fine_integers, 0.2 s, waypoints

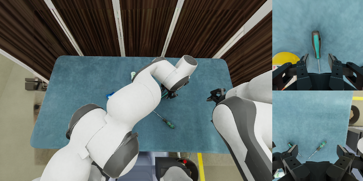R 351 -346 311, 0 0 -100, -100 -2 0, 85. L 510 -208 62, -16 14 -98, -84 -54 6, 43. Camera 242 -18 848, 34 1 -94, 2 -100 0
35106,-34619,31126,22468,-21934,22,8491,51029,-20804,6212,-26928,14899,3290,4285

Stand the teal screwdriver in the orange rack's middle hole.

35105,-34619,31122,22468,-21934,22,8491,51705,-21501,7131,-26938,13915,3388,4282
